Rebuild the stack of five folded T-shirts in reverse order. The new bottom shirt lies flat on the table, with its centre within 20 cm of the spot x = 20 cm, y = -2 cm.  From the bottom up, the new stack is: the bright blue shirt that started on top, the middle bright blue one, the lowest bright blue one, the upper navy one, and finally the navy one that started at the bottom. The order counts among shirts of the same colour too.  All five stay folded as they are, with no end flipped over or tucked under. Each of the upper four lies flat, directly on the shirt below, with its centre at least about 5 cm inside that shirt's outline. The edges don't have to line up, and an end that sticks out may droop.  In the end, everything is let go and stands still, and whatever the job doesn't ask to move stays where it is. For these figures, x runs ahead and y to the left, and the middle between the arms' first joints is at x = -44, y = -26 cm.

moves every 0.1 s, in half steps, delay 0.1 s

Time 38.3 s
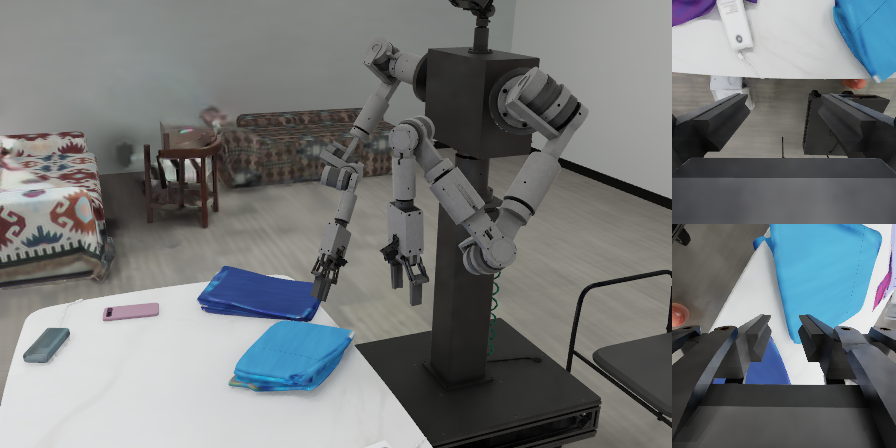C520 R488712688470583453454444431035e515650803 L539662581505600499465503594076e583629569

R502476552523576477512e521464397
R500484551518576475514e503458411
R497486548516576474509
R497492548510578472506
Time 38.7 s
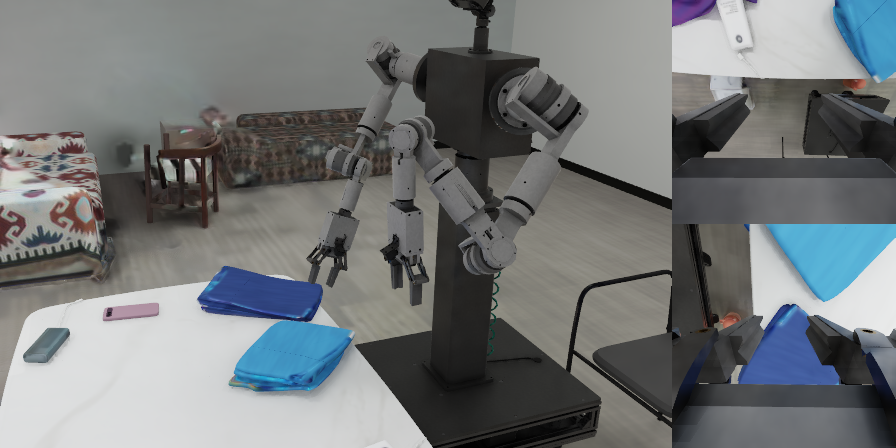C520 R488708699469594486413466463051e521644784 L539662581505600499465503594076e583629569

R496494545506578472500
R495496543501570475500e467478486
R495496537497560480500e461488503
R492498527499538487500
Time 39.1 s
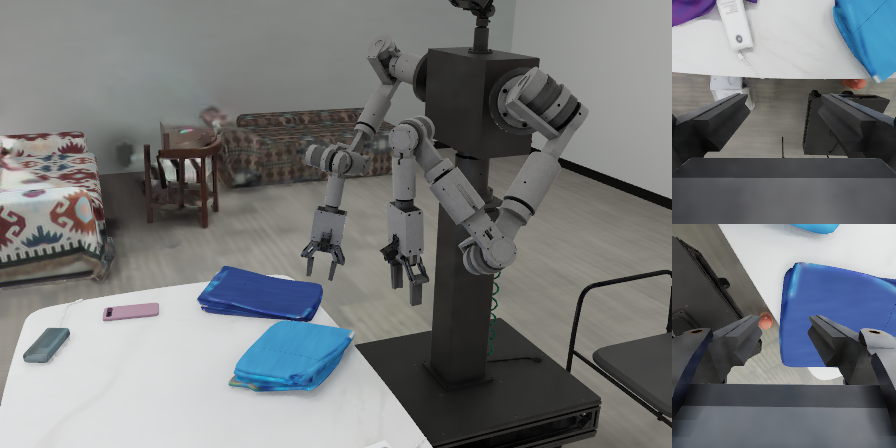C520 R488707708485599502402485515053e519638776 L539662581505600499465503594076e583629569

R496500516499522491500
R500500506500510496500
hold
Re490500503
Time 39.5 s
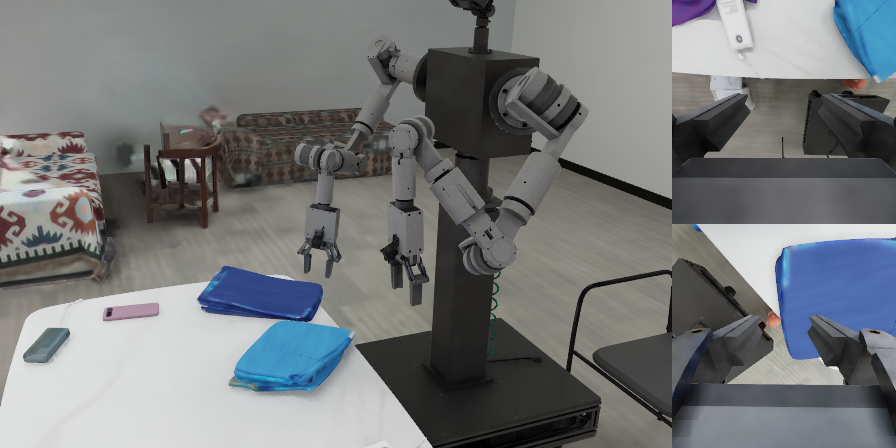C520 R487706711491600503405490529053e516637777 L539662581505600499465503594076e583629569

Re490500505
hold
hold
hold
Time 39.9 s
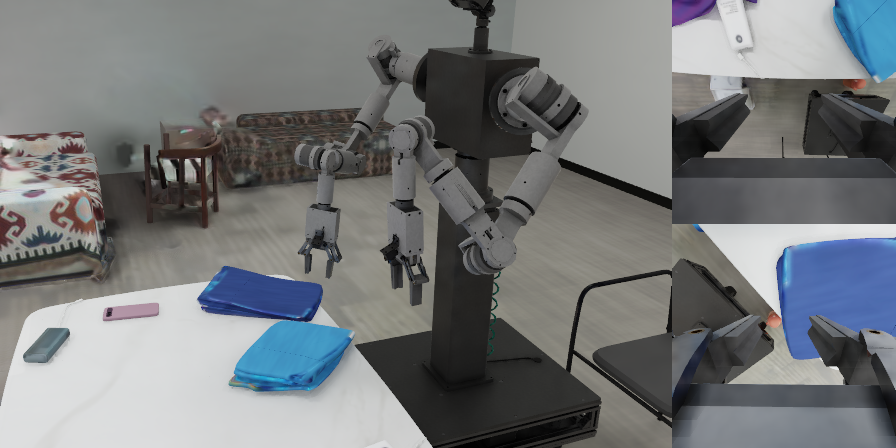C520 R487706711491600503405491529053e515638778 L539662581505600499465503594076e583629569

R499516504
R495532507
R492564510
R491590514499500502500
R491580512e490514528
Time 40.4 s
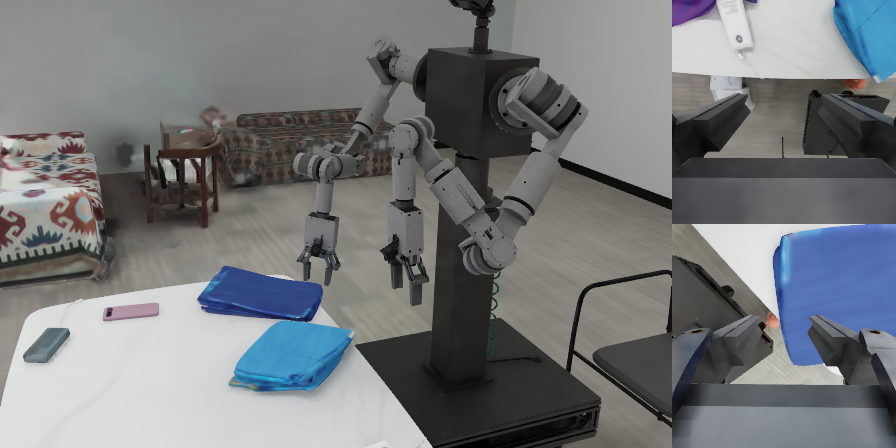C520 R486716713491600503405490530053e516639780 L539662581505600499465503594076e583629569

R495560507e482506519
R492538504
R496526500
R498514499498500499460
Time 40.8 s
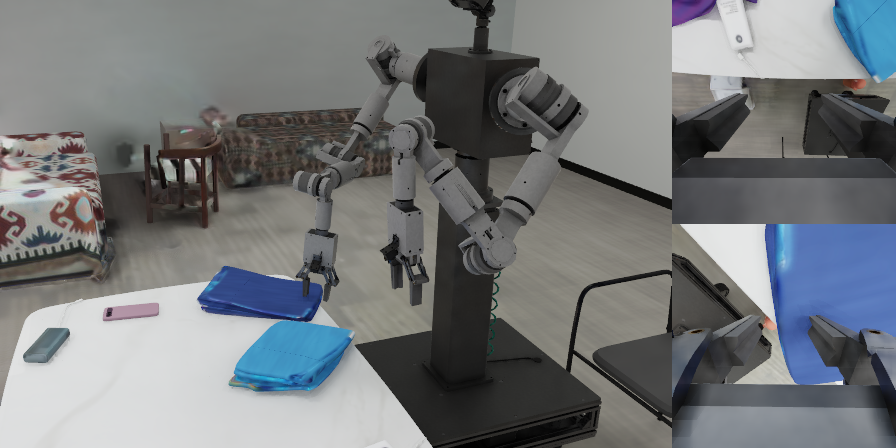C520 R485728714491599504405490529053e514641783 L539662581505600499465503594076e583629569

R500504500500500500460
R500500500500500500460
R500500500500500500476
R499502504500500500492
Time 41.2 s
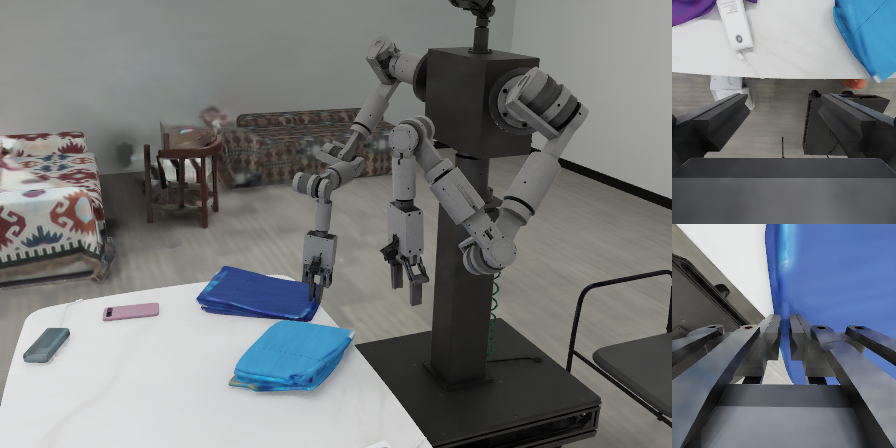C520 R484728714491600503405490529009e514641783 L539662581505600499465503594076e583629569

R499500504500500500492
R499500502500500500492
hold
hold
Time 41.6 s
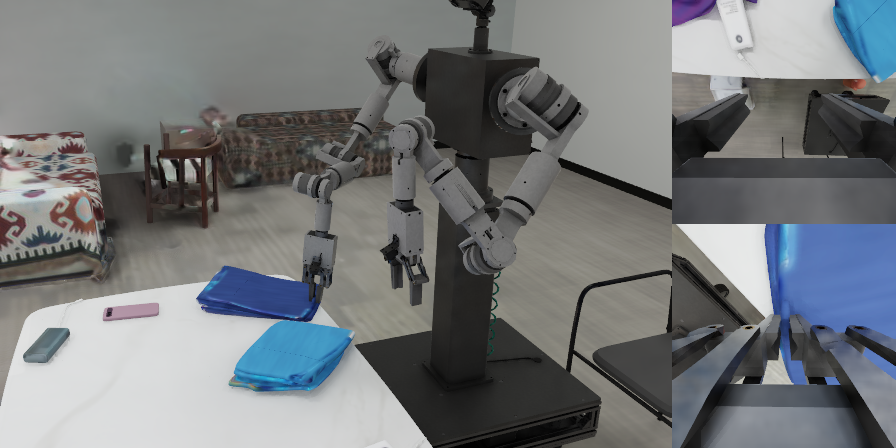C520 R484728714490599503405490529009e514641783 L539662581505600499465503594076e583629569

hold
hold
hold
hold
